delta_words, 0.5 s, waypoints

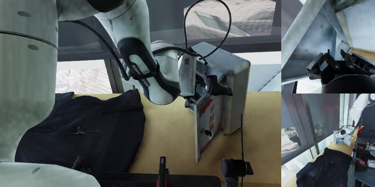R 160 596 753, 78 58 23, -19 56 -80, 51. Camera 739, -8 60 80, 99 14 0

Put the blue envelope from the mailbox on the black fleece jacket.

R right 1 down 5 away 5 ccw 1 close 1
